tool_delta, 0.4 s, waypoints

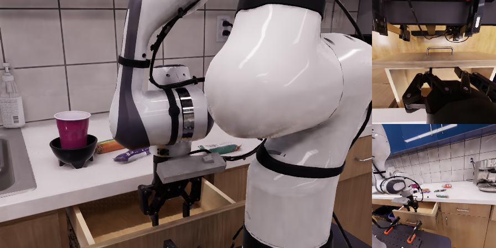R -33 437 688, 0 100 -1, -88 0 -47, 71. Camera 568, 0 29 96, 100 0 0

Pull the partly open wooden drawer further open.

R512495496500500500501
